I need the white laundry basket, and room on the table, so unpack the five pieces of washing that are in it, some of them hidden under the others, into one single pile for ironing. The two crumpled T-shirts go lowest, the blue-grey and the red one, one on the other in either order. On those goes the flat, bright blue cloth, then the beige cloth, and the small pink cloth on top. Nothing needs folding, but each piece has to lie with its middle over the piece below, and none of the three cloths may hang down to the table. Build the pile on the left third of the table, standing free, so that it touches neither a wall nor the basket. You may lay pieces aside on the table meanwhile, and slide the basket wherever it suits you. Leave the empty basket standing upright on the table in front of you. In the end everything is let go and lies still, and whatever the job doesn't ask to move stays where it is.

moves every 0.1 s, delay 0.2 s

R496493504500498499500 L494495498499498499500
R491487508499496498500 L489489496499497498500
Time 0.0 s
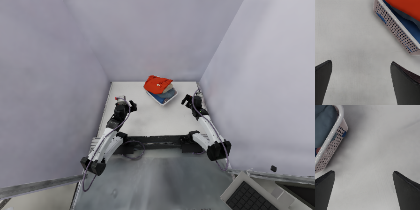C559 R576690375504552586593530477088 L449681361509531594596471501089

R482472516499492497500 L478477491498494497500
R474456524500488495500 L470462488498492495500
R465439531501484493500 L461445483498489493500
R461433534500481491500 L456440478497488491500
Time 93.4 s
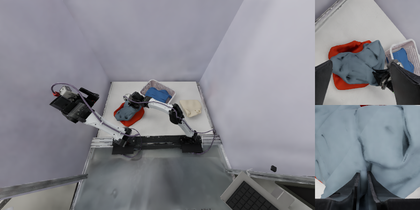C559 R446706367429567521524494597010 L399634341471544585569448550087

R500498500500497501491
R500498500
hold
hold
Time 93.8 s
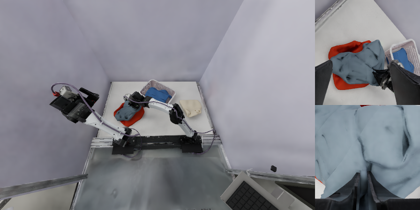C559 R446706367428566521523494597010 L399634341471544585569448550087

hold
hold
hold
R500505501
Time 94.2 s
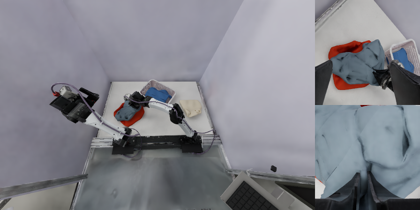C559 R446706367428566520521494598010 L399634341471544585569448550087

R501512501
R502516502
R503521503
R503518502
R503513502
R503509501
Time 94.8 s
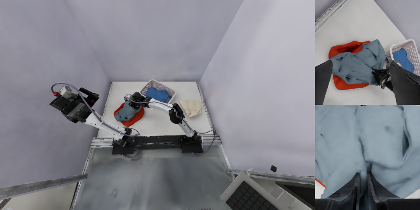C559 R446708367427566519521494598010 L399634341471544585569448550087

R503509501
R503509500
R503509500
R503508500
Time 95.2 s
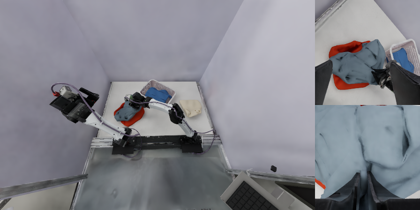C559 R446709367427565519521494598010 L399634341471544585569448550087

R503507500
R503506500
R503505500
R502505499
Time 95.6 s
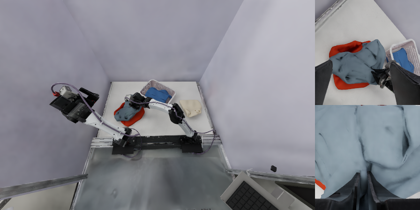C559 R446710367427565520521494598010 L399634341471544585569448550087

R502504499
R501502499
R501502499
hold
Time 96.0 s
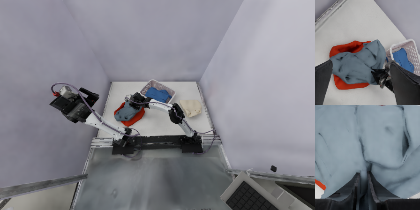C559 R446711368427566519521494598010 L399634341471544585569448550087

R501502500
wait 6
R501501499500500500514
R501501499500500500505
R500499499500501500513
R499494500500501500505
R498484501500503501506
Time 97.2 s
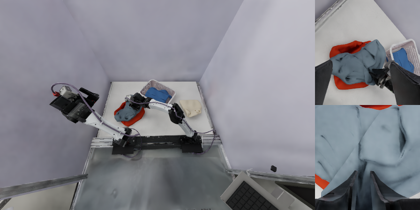C559 R447711367428566519521494598018 L399634341471544585569448550087

R496474501500505501500
R496464501500507502500
R496457501501509502500
R505453500500512501500
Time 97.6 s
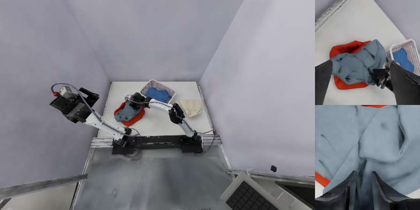C559 R447709368429567520523495597023 L399634341471544585569448550087

R512448497499514501500
R526448505499516501500
R537447515499517502500
R552451531499520502500
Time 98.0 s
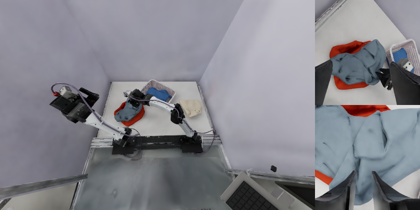C559 R449697369431567528533495594023 L399634341471544585569448550087

R563458545499522502500
R572472556499524501506
R575487558498524500506
R572501555497523499511
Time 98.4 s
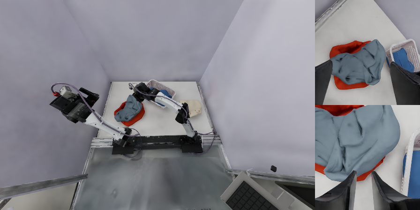C559 R463681378434564539549497587024 L399634341471544585569448550087

R568507553497522500507
R563508550497520500511
R560504550499519501507
R549498543501516502508
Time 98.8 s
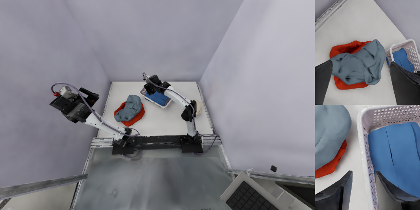C559 R487680396446566552569499573036 L399634341471544585569448550087

R540498535501514502500
R526498524501509502500
R516497518501507502500
R506497510502504502500
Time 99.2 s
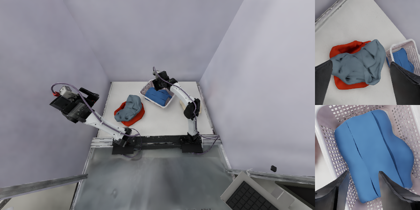C559 R505681410456567559581500559045 L399634341471544585569448550087

R500497506
R497497504
R497497504
R497497504
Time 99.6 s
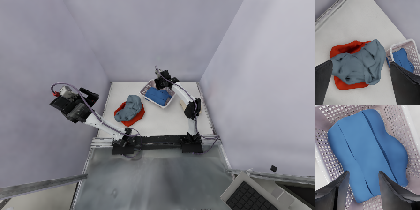C559 R508681412458567561583501556045 L399634341471544585569448550087

R497497504
R498498503
R499500502
hold
hold
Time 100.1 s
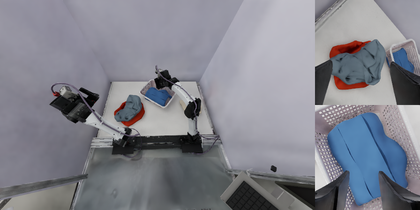C559 R507680413458566563583501555045 L399634341471544585569448550087

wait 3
R502505506
R504510512499501499500
R506520524500503499489
R509530535500505499489
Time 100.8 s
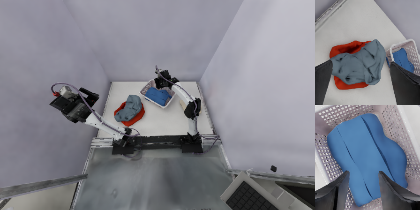C559 R507680414458565563583501555045 L399634341471544585569448550087

R512543550500507499480
R514553559500508499487
R514554560500508499480
R513552557502508500488
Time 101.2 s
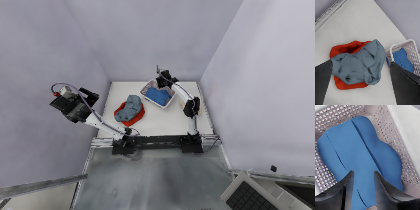C559 R510685420460565565586501552031 L399634341471544585569448550087

R509546545503505500492
R505543535503503501500
R501543525503501501500
R501548519
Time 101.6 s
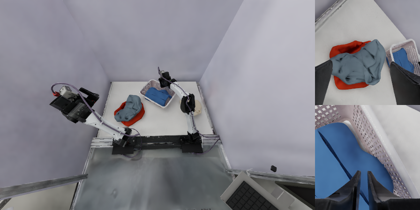C559 R516703436468567567590500544011 L399634341471544585569448550087

R505550515
R509549515
R515536518
R518525519
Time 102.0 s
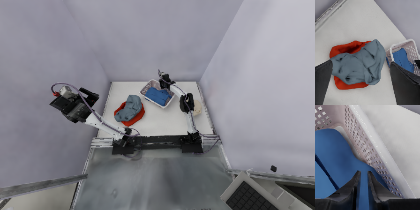C559 R517712441468564570591500542011 L399634341471544585569448550087

R520519519499497499500
R519515520499497499500
R521514523499497498500
R525515522499498497500
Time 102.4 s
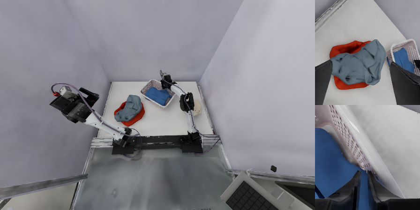C559 R521716445468564570591501541011 L399634341471544585569448550087

R527516521498498497500
R527518518497497497500
R523518516497497497500
R520519512497497496500
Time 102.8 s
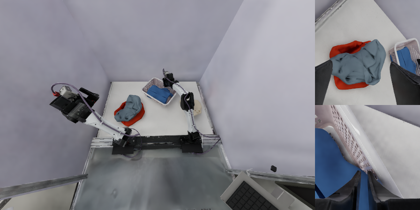C559 R527715452467562571591502540011 L399634341471544585569448550087

R514519507496497496500
R509519503496497496500
R506520501496497497500
R506520500497497497500
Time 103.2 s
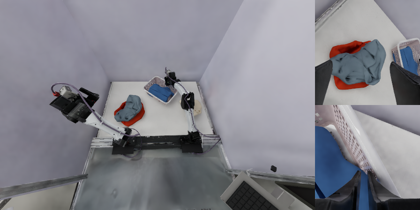C559 R531715455467562571591501541011 L399634341471544585569448550087

R506520500497497497500
R506520500497497497500
R506519500497498497500
R505517500497499498500
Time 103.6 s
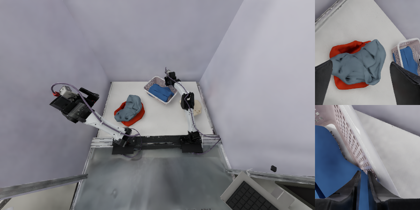C559 R531715456467562571591501542011 L399634341471544585569448550087

R505510501
R504500502
R502493503
R501492502
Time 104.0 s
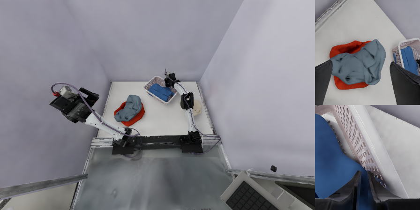C559 R532722455466566567590501544010 L399634341471544585569448550087

R499493502
R499493502
R499494502
R499494502
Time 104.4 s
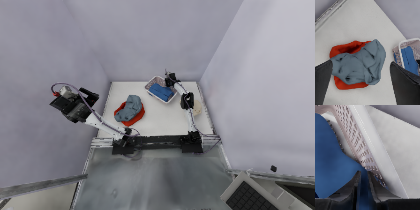C559 R533722455467566567590501544010 L399634341471544585569448550087

R499494501
R499495501
R499495501
R494493494
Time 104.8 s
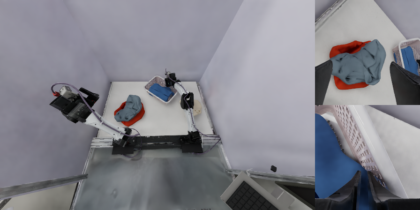C559 R533722455467566567590501544010 L399634341471544585569448550087

R489490487
R485480483501499500500
R483468481
R476448481501496502500
R473436478500495503500
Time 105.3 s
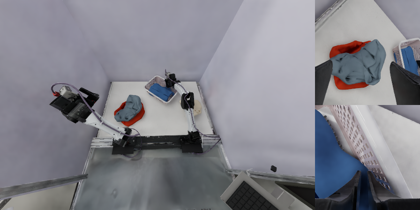C559 R534722454470567568591499542010 L399634341471544585569448550087

R465431471499494503508
R459432465498494503508
R452445454496495502520
R447458448495495502514
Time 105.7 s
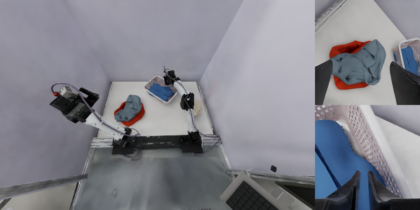C559 R529710453468565569590497544012 L399634341471544585569448550087

R452473449493496501518
R459479455494497502509
R474484466495499502509
R484486474496500502500
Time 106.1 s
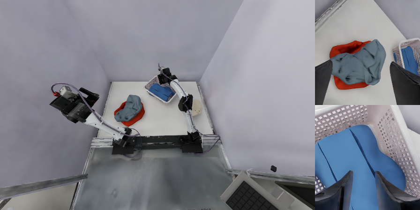C559 R513695441464564568587497549037 L399634341471544585569448550087

R491486481497500502500
R495488485497500502500
R496490487497500502500
R495489488498499502500
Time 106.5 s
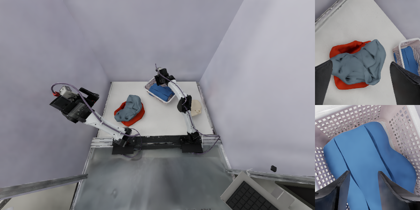C559 R509694437464566566587498549042 L399634341471544585569448550087

R494489489498499503500
R494490489498499503500
R494490489499499503500
R493489491500498502500
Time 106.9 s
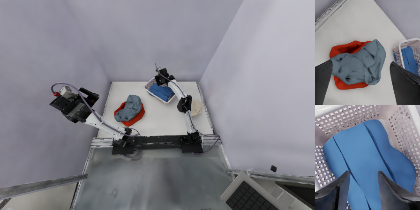C559 R509694436465567566587498548042 L399634341471544585569448550087

R493491493
R495499496
R498508499
R501510500
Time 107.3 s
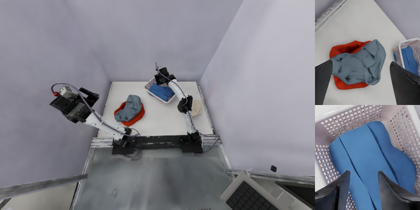C559 R508689434464565567587499549042 L399634341471544585569448550087

R501509501
R501508502
R501508502
R501508502
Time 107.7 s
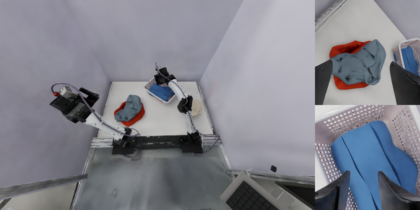C559 R507689433463566566587500550042 L399634341471544585569448550087

R501508502
R501507502
R501507502
R497513506500502500500
R494519510501504501500
R487530519503508502500
R482539528505512502500
R478546533507515503500
R476549534509516503500
R482538526509513503500
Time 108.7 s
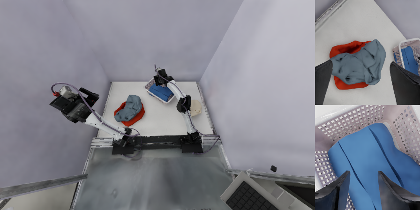C559 R505698437466565568589500545042 L399634341471544585569448550087

R489525521510510504500
R497513513509507504500
R500510507508505503500
R501503503507504503500
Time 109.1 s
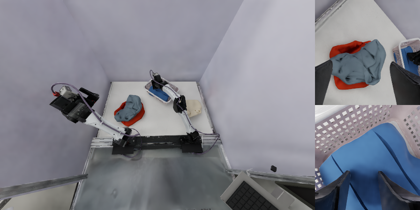C559 R500716442472564571593500537043 L399634341471544585569448550087

R502501497505503502500
R502501496503503501494
R502502496501502500494
R502502495500502500477
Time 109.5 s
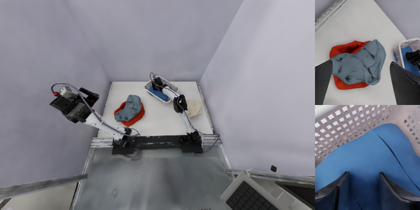C559 R500719443472559575594500535043 L399634341471544585569448550087

R500503494499501500481
R501503493498501500469
R503505492497501498480
R503504492497501498484
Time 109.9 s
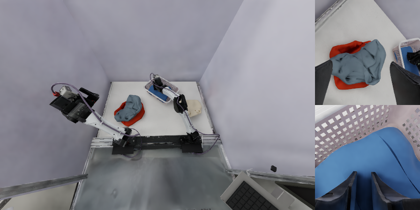C559 R499719444472556578594500534019 L399634341471544585569448550087

R503504492497501498484
R503504492497501498484
R503503493497501498490
R503503494497501498490
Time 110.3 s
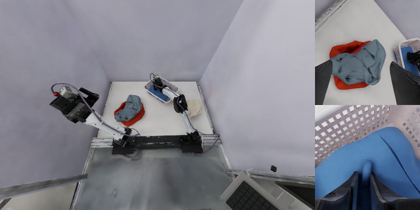C559 R499719444471556578594500534017 L399634341471544585569448550087

R502503495497501498490
R503503496
R502503497
R502503498
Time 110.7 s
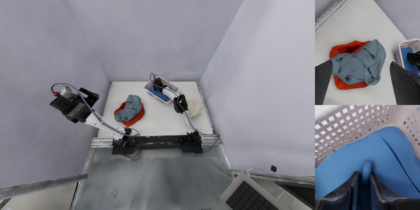C559 R500719443472557577594500534017 L399634341471544585569448550087

R501502499
R501502499
R501502500
R501502500
